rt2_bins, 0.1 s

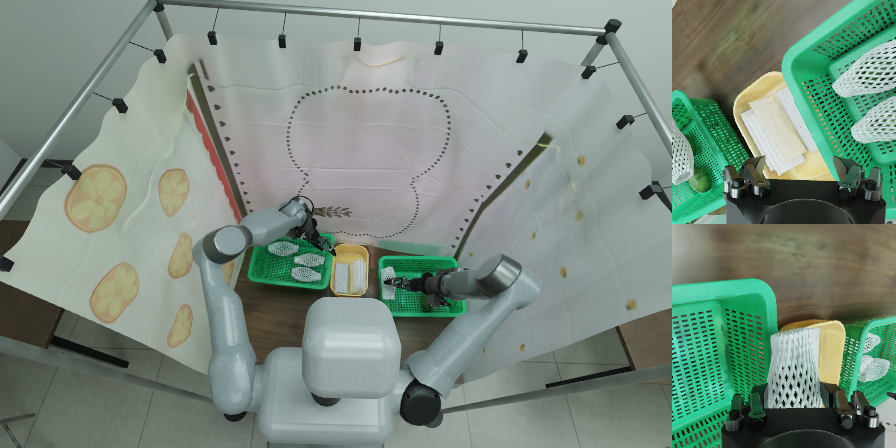R 429 -236 172, 29 59 -75, -2 79 61, 57. L 553 18 187, -12 -46 -88, 52 73 -45, 78. Camera -86 -4 1468, 52 0 -85, 3 -100 2

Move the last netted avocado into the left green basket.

0 137 148 126 145 129 137 106 124 118 131 124 139 154 31
